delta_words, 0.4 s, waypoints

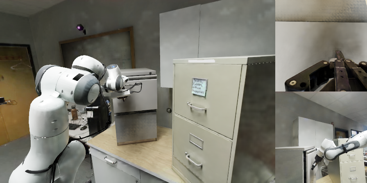R -131 319 1070, 10 82 56, -99 13 -1, 0. Camera 781, -1 23 97, 100 5 0

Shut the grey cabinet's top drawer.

R left 8 up 8 away 40 tipaway 1 cw 1
